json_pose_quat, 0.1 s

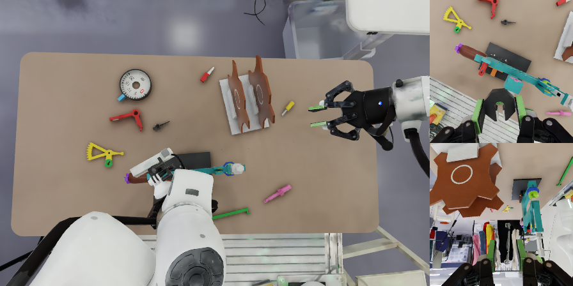R 598 -277 307, -6 75 -66, -100 -9 0, 27. L 426 52 332, 22 12 -97, 57 -82 3, 41. Camera 476 10 1020, 8 -6 -99, 0 -100 6
{"right": {"position": [0.598, -0.277, 0.307], "rotation": [0.279, -0.672, 0.616, 0.303], "gripper": 0.027}, "left": {"position": [0.426, 0.052, 0.332], "rotation": [0.025, -0.945, -0.300, -0.124], "gripper": 0.041}}

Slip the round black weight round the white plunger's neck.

{"right": {"position": [0.599, -0.277, 0.307], "gripper": 0.028}, "left": {"position": [0.446, 0.029, 0.334], "rotation": [0.030, -0.944, -0.304, -0.122], "gripper": 0.001}}
